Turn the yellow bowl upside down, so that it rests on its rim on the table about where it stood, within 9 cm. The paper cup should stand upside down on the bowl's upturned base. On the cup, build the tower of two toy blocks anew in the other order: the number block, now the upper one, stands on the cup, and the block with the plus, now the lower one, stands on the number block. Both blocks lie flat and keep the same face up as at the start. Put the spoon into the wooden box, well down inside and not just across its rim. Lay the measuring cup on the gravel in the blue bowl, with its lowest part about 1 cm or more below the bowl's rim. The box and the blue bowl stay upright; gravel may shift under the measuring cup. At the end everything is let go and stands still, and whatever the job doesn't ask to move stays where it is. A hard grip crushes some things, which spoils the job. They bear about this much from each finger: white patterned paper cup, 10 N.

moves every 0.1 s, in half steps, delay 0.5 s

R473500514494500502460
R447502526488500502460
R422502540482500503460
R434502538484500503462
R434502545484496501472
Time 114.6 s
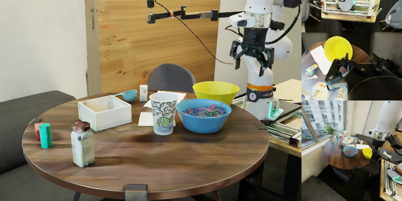C519 R588576538499599517576512436088e638486635

R435504547481492499482
R427506549479490498492
R445506539483492499500
R445506541481488493500
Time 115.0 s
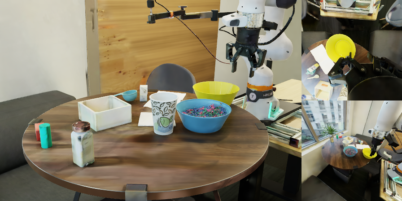C519 R580576541499599512575509434055e638486636

R445508539480484489500
R433510543479482485500
R446508535483486491500
R443512534483482486500
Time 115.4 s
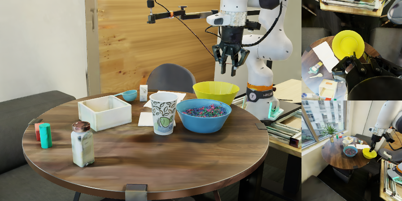C519 R569577547500600505576504436037e638486640

R440516530482478482500
R441518526484476480500
R435520528483476478500
R440518522487476477500
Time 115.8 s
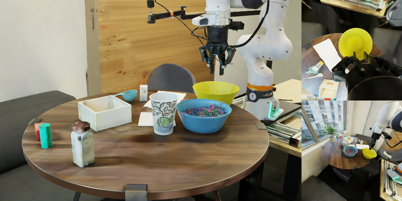C519 R560578554505600497580494441037e636486641

R449514517489478476500
R460510512491480478500
R471510507492482479500
R480512504494484481500
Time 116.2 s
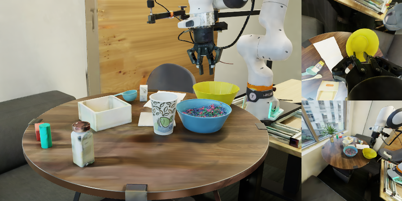C519 R552581559514599491585484450037e632486640

R486512502495486483500
R488510502495486485500
R490508501494488487500
R490508501494488487500
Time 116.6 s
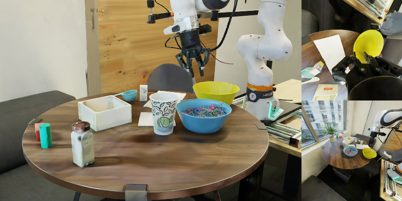C519 R545584563524596488587473458037e625486636

R490508503494488485500
R492504502495492489500
R492498500497494490500
R496494499498496494500
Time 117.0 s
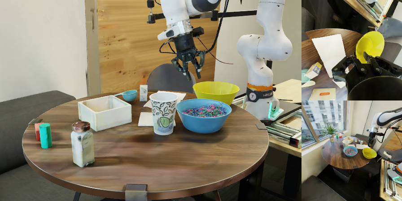C519 R543587563531594488587467464037e620486632

R499490496496496495500
R499490496
R499490498
R498494501
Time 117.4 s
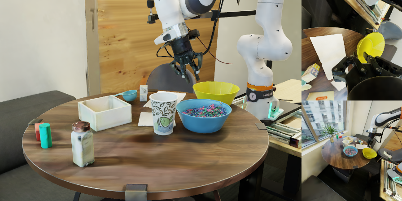C519 R542589564535593488587463467037e617487630

R498496501
hold
hold
hold
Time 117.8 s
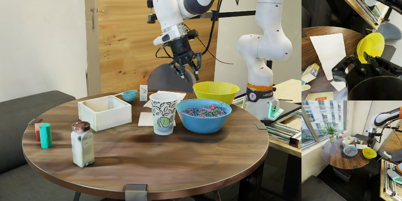C519 R542588564536592487587462469037e616487629

hold
hold
hold
R511526495
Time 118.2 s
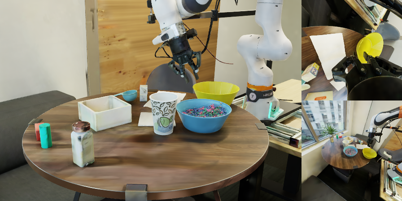C519 R542588564537592487587460469037e616487628

R519552488
R523566487
R525572486
R519558488
R516540489
R510524491500502506464
R506512492498502507464
R504508493498502507466
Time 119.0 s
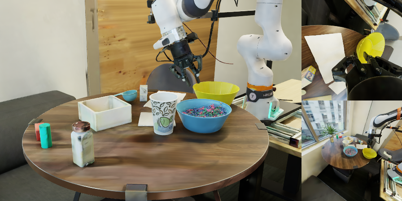C519 R544594563539591487586459469037e615487627

R505508494498502507476
R505508494500502506486
R505508494
R503508497
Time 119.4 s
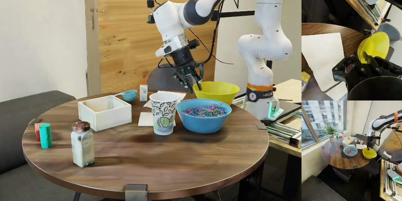C519 R546598562540591488586459469024e614487626

R504508499
R504510499
R504510499
R504510499
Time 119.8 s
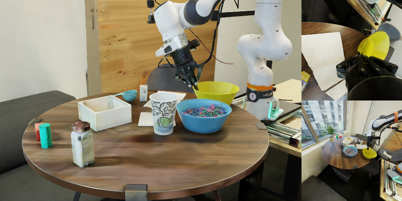C519 R546598562539591487586459469004e614487626

R504510499
R502494499502500506497
R502478499505500509497
R496454501509500524497
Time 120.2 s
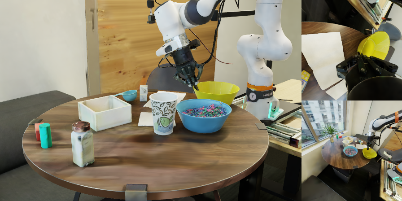C519 R546598562538591487586460469004e615487627

R493432504516502539497
R490418507519502551497
R494412508520504554497
R495418510520504554497
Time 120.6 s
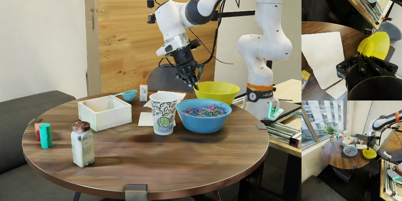C519 R546597561537592486587460470004e616487628

R491430513520504554497
R487442512520504554497
R482448510518506555497
R479452508518506555497
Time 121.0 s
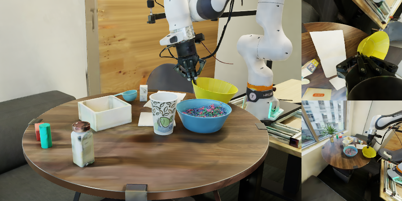C519 R543589560518598494593481469004e623486632

R478454509519506557497
R476454509521506556497
R476456509521506556497
R475458507519506557497
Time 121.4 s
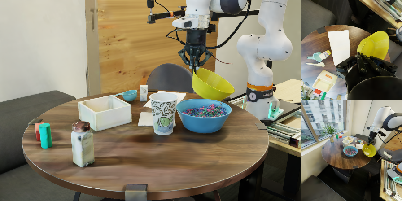C519 R542579559491600503595509469004e632486638

R475458505519506557497
R476458505519506557497
R478458504517506558497
R480460502517506558497
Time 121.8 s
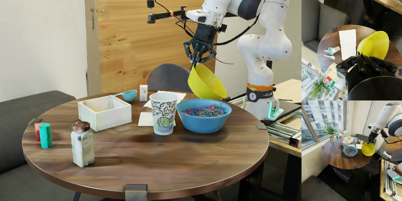C519 R540574557465593512588537471004e638487640

R482460503517506558497
R485460505520506559497
R487460506520508559497
R490464503520508559497
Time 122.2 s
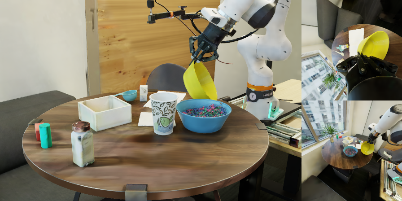C519 R538570555442579520575561476004e642487638

R493470498518508559497
R496480495518508559497
R499486490518506559497
R505496488518506559497
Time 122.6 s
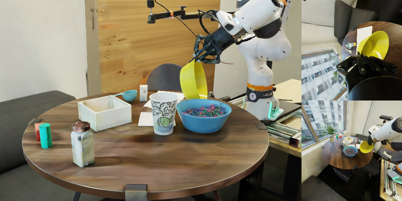C519 R538567554423559525556581483004e645487635

R506502486515504558497
R502500487509504545497
R500502485507504538497
R498498486504504534497
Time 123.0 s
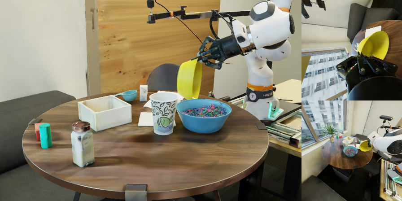C519 R540565553411533530532594491004e644487629

R498498486503504532497
R497500484502504529497
R495498483501504525497
R495500483500504521497
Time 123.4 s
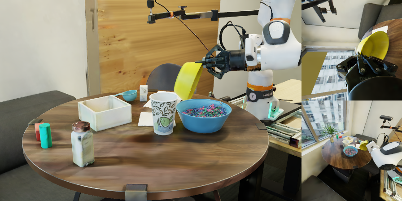C519 R544568552406510532510599500004e636487620

R497502484500502521497
R499502484499502519497
R498500486498502515497
R496498487497502511497
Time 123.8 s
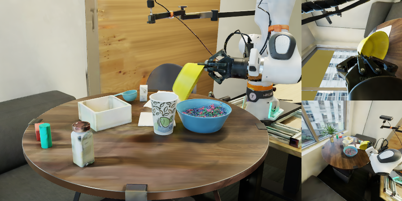C519 R545569552405497532498600504004e627488614

R494496487496502507497
R492494488495502506497
R492494488495502506497
R493494490495502506497
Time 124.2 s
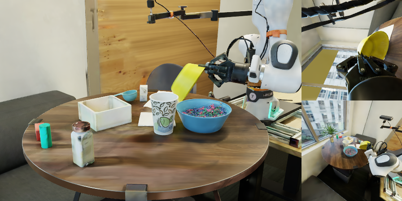C519 R546571551406489532491599506004e621490609

R493494490495502506497
R494494493
R495494497
R496492501
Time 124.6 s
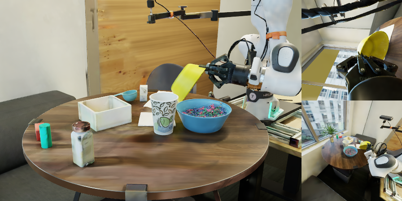C519 R546571551406488532489599507004e618491607

R499492502
R499492502
R501492504
R501494504
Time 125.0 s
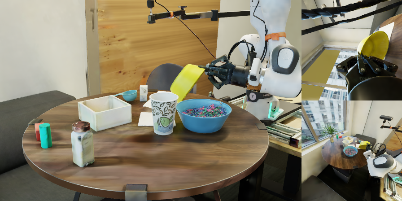C519 R545571549407487533488599505004e616491606

R501494502
R501494502
R501494502
R501494502
R501496502
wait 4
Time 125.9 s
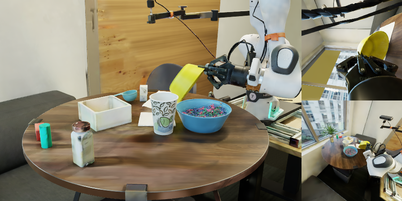C519 R545570549407486534487599504004e616492605

hold
hold
hold
hold
hold
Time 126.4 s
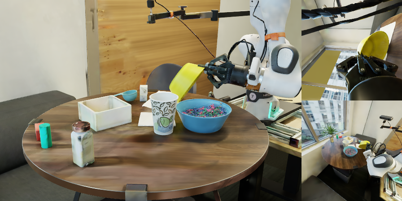C519 R545570550407486534487599504004e616491605

R528508488497500490514
R553514480495500483514
R570526475491500471531
R578534475486502460521
R568540478484504453536
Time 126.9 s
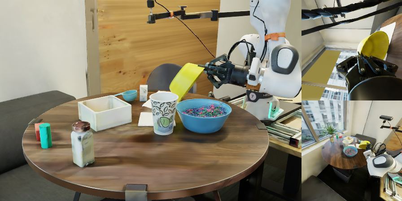C519 R545570550407486534487599505004e617491606

R557544481483504449529
R540554486482504447537
R531564491482504447528
R514572498483504449536
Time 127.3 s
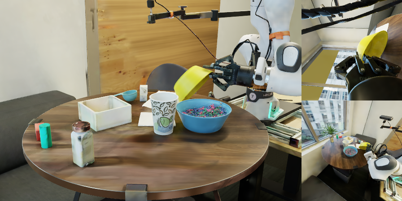C519 R552574547405496532496600501024e620490607

R502580506483506451526
R501580510487506456517
R507578508489506462507
R521554502493504475500
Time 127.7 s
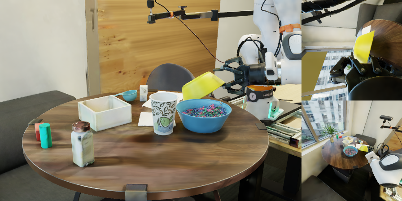C519 R560581543408523531521597493062e628488613

R533534499495504485500
R553516490499504490500
R573508480500504492500
R575466478500504494500
